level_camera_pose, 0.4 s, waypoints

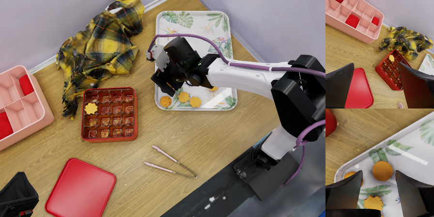R 11 709 321, -54 79 28, 48 1 88, 63. L -323 462 -37, -58 27 77, 60 -50 63, 84. Camera 752, -1 96 29, 100 1 0
R503677330446579528548501588063 L419615241442527577560450563084

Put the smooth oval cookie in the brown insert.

R504676332444577529546500589064
